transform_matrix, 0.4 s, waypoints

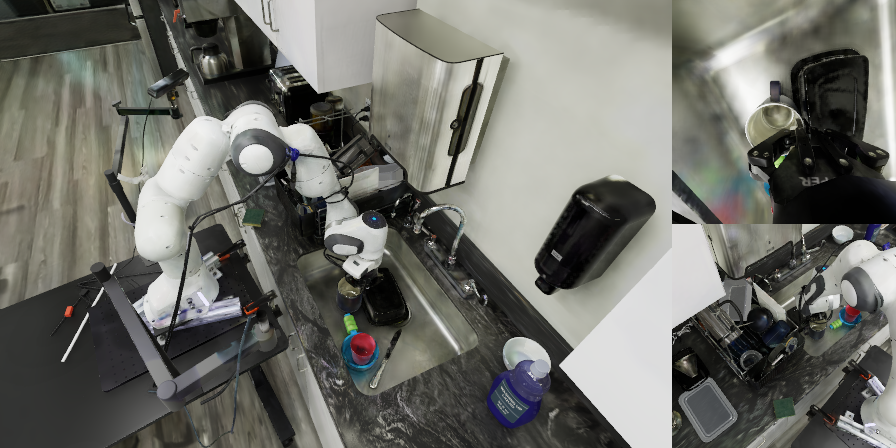R 486 -219 81, -4 3 -100, 87 -49 -5, 6. Camera 8 -813 1172, 37 59 -71, 85 -53 0
matrix: 0.492 0.870 -0.036 0.486 0.871 -0.491 0.035 -0.219 0.013 -0.048 -0.999 0.081; gripper: 0.006

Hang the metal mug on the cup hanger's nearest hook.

matrix: 0.401 0.916 -0.027 0.478 0.914 -0.397 0.084 -0.216 0.067 -0.058 -0.996 0.246; gripper: 0.001
